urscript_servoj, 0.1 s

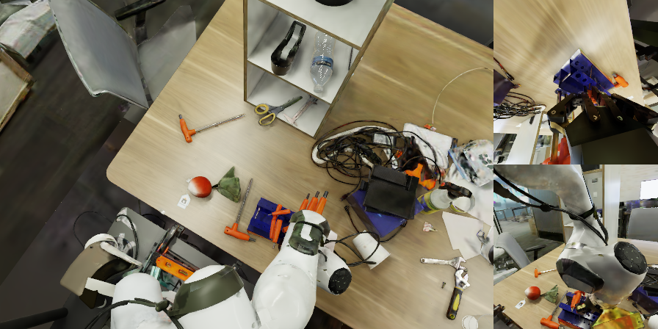R joints -54 25 20 -139 41 152 -125, 407 -190 101, 19 40 -90, -78 61 11, 13. Camera 251 -115 1345, 22 13 -97, 54 -84 1
servoj([-0.9442, 0.4426, 0.3502, -2.4245, 0.7227, 2.6596, -2.1818])
rq_move(213)

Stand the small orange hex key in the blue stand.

servoj([-1.0711, 0.4652, 0.3987, -2.3914, 0.8058, 2.5345, -2.3707])
rq_move(254)
